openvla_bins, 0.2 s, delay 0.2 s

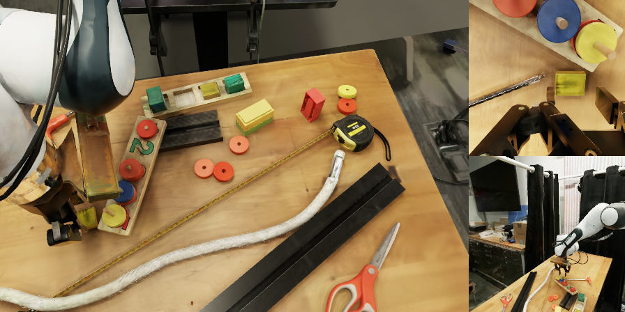R -249 94 586, -1 45 89, 29 85 -43, 43. Camera 601, 0 -46 -89

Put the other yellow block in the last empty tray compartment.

127 128 131 128 128 128 138
